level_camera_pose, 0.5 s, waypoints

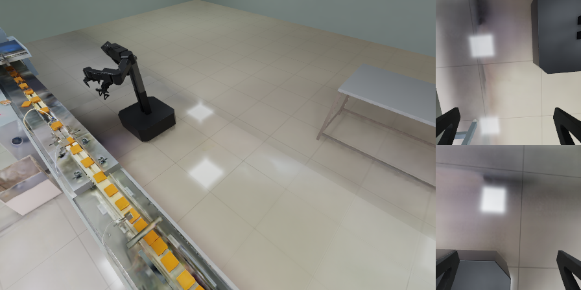R -1453 1495 2259, -41 84 -36, -78 -11 62, 99. L -1246 1108 1887, -14 98 15, 73 0 68, 93. Base. Camera 1303, 0 72 69, 100 0 0
R137874815459584464422489562099 L188777722486598515573500568093 B500500500

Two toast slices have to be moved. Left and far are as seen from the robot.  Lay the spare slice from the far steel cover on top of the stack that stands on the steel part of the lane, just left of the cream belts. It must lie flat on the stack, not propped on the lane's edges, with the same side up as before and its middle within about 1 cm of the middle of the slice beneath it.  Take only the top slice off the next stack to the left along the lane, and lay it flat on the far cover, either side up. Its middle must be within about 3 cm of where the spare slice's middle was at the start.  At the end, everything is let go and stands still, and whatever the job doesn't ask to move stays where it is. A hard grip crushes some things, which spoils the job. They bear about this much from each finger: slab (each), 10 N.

L188777722486598515573500568092 B524495490
